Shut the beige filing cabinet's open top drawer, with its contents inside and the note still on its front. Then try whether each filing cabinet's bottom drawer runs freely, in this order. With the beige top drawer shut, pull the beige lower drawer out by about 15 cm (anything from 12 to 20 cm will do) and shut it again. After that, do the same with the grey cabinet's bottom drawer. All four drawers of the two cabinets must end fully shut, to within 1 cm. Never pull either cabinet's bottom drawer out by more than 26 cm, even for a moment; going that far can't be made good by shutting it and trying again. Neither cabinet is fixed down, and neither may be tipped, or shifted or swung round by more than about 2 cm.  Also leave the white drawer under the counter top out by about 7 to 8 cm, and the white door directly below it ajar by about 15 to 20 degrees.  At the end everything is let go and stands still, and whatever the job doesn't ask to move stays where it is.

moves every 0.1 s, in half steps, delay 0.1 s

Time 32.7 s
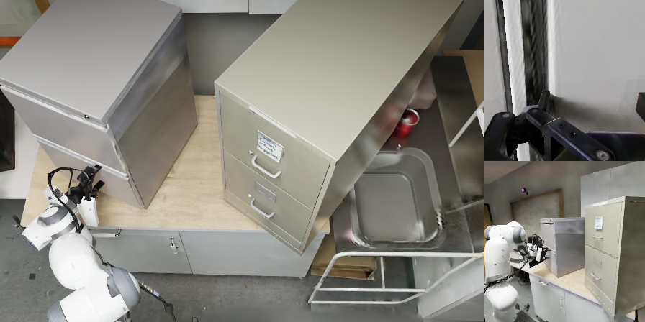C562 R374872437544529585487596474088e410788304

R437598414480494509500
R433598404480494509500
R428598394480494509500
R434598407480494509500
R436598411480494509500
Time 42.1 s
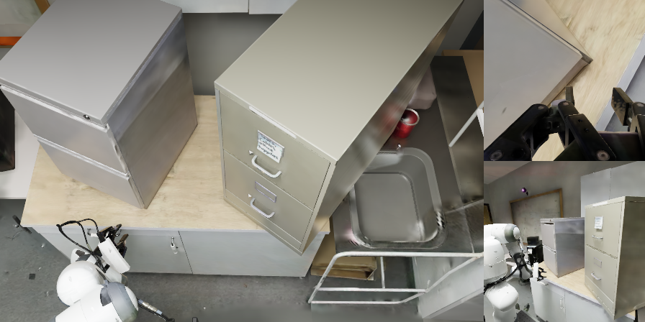C562 R388917398528547584545571446045e410786297

R528586482479480481500
R522570488484486485500
R524572489484486485500
R526576489483484482500
R533584486483482479500
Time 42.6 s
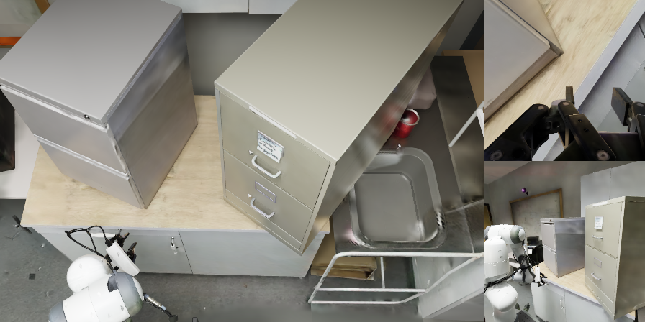C562 R393928394525552581554562443045e412788304

R525570490486486484500
R526574493485486483500
R527580496484482480500
R534590496483480479500
R525574497486486484500
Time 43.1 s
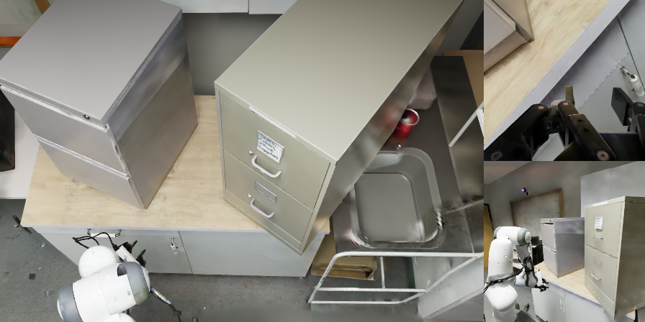C562 R400939390524556579565551444045e414792314

R527582503485486483500
R524586511483484482500
R530596517483480479500
R521580519486484484500
R524586522485484483500
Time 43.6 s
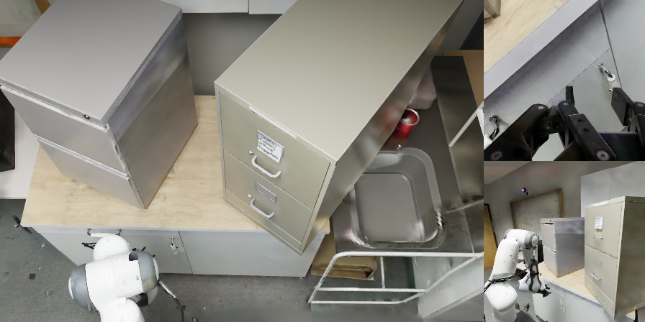C562 R407952388524561576574539445045e417798325

R525592528485484483500
R529600533483482479500
R522584529486486484500
R522590529485484483500
R523596531483482482500
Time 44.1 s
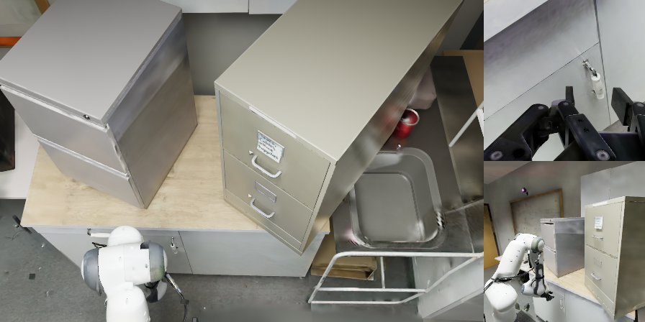C562 R413964391524564572581528448045e420807335

R528604537481480481500
R519588529485484486500
R517590537483484486500
R514592545480482482500
R516594553479480481500e491578551
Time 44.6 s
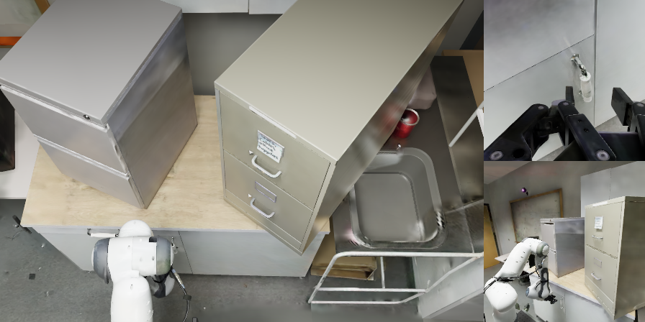C562 R419977396526567569587515453045e423818345

R510582547483482486500
R505576544486484489495
R499570538488486492495
R499564535488486492500
R499558531490488493500
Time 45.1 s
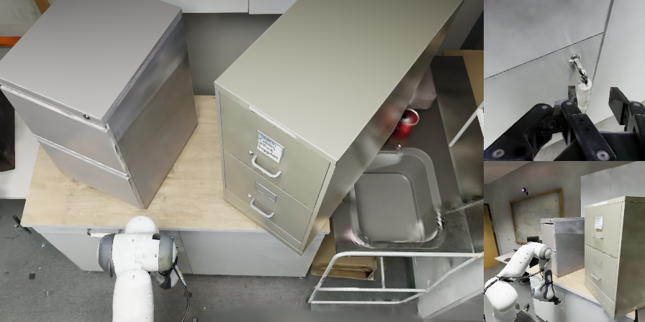C562 R422986403527570567590506457040e423825349

R499552528490488493500
R498546522492490495500
R495542518492490495500
R494540517493490496500
R495540516493490496500
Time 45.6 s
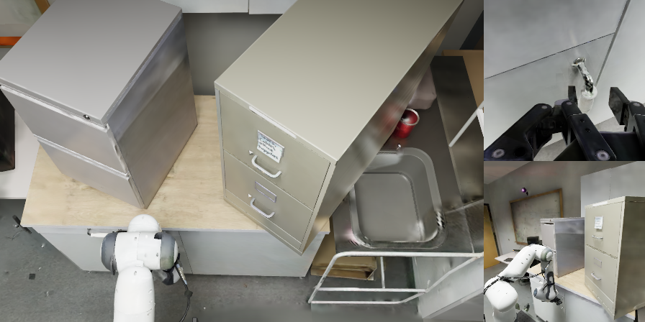C562 R424991407527570566591503459040e423831352

R495540516492490497500
R495536511492492497500
R495530508492492497500e481524511
R492526505494492498500e480520509
R491524503495492497500
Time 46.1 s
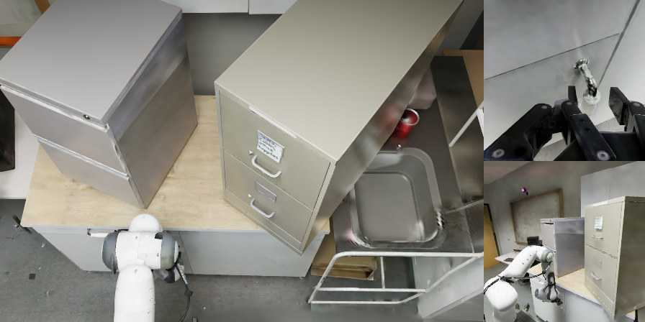C562 R424993409527571565591502459040e423833353

R489522502495492497500
R490522501494494498500
R492520502496494500500
R496514502
R499508502
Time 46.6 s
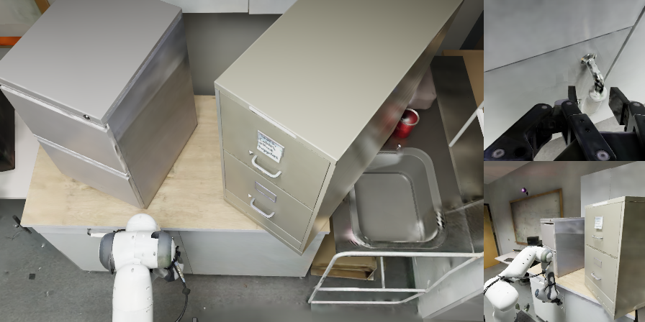C562 R423995409526572564592501462040e421834354

hold
hold
hold
hold
hold
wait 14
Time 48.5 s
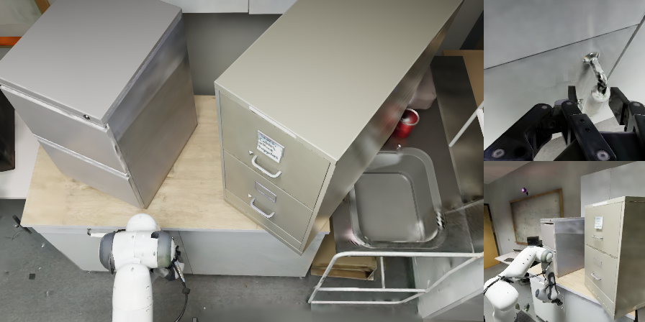C562 R423996409525572564593500463040e420835354

hold
hold
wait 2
R500500500500502500460
R502500501500502500460
R502500501500502500464
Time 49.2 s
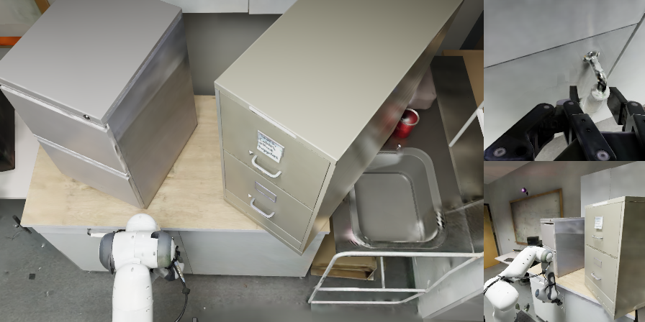C562 R423995409525572564593500463032e420835354

R502500501500502500473
R502502501500500500482
R499502502500500500488
R499502502500500500488
R499502502500500500488
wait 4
R498502482494504501490
R497500460491508503490
R492502431481512507490
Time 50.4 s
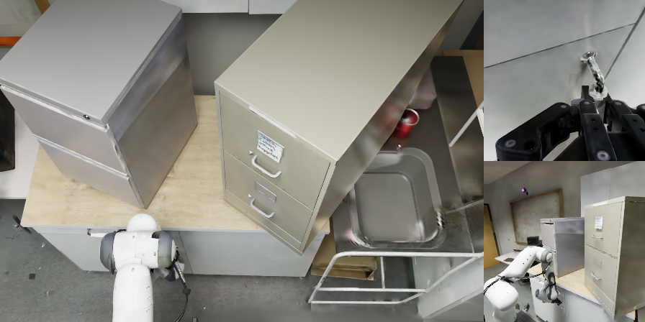C562 R423995409526573564593500462012e421834354

R488502404474516511490
R490502417477514509490
R487502410476514511490
R485502405475514513490
R486502419479512510490
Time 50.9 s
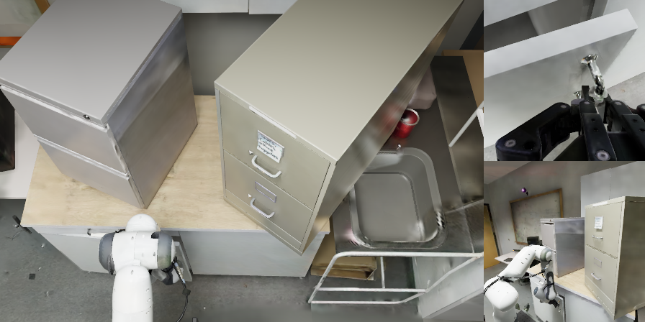C562 R422996397526581553589501455012e421831352

R483502413476514511490
R480502406475516513490
R482502421479512510490
R478502419478512512490
R479502422481512511490
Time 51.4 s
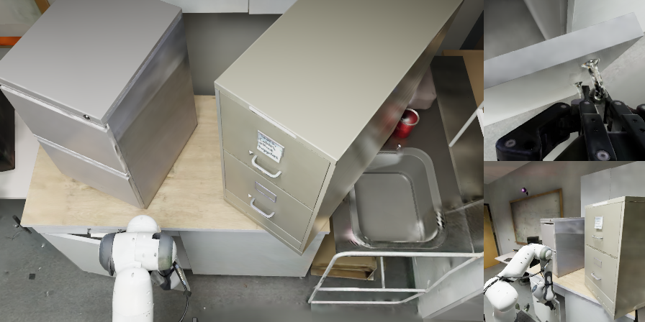C562 R419996383524589540585501448012e423828351

R478502424481512511490
R482502440485510509490
R484502447486510507490
R484502454488508507490
R485502457488508507490
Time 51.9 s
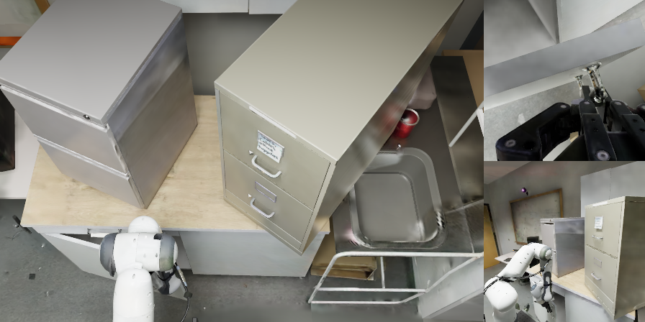C562 R416996374520593530582500443012e424826350

R486502460488508507490
R486502462491508506490
R488502466491506506490
R487502468491506506490
R487502468491506506490
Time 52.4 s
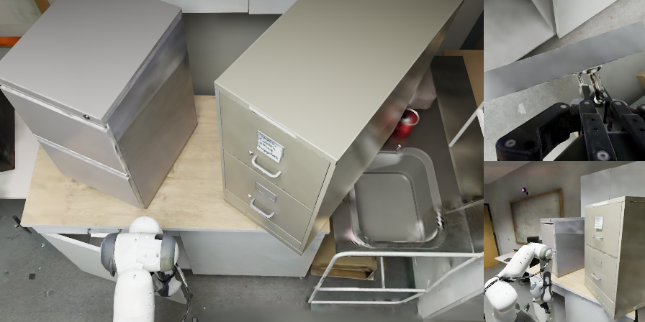C562 R415996369518595525581500441012e424826350

R490502472492506505490
R491502477495504504490
R493502481
R495502485
R496502488
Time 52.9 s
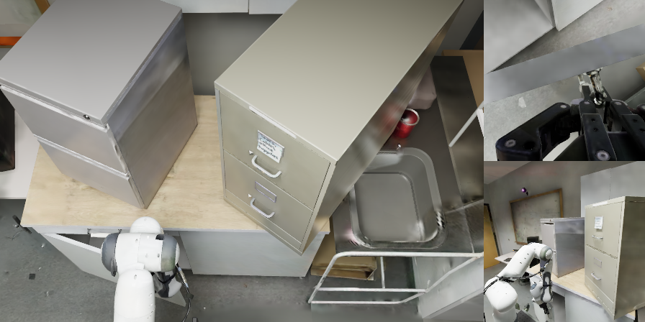C562 R414996367517596523580500440012e425826349

R496502488
R496502488
R497502491
R497502493
R499502497
